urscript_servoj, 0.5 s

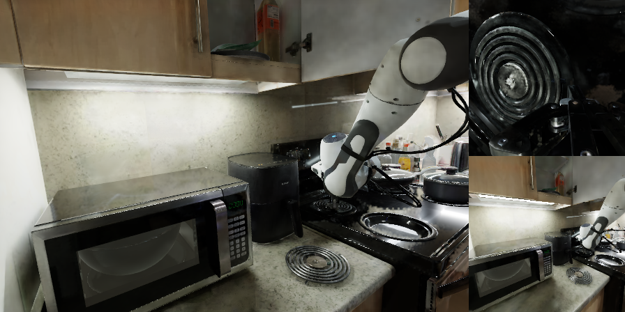R joints -6 37 -22 -109 -18 164 -36, 636 -336 83, 22 -40 -89, -47 75 -46, 0. Camera 163 485 455, 80 -58 -15, -59 -81 -5
servoj([-0.1037, 0.6375, -0.3759, -1.8984, -0.3087, 2.8634, -0.6272])
rq_move(254)

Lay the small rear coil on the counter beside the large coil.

servoj([-0.1286, 0.6478, -0.3548, -1.8912, -0.3069, 2.9026, -0.6440])
rq_move(255)
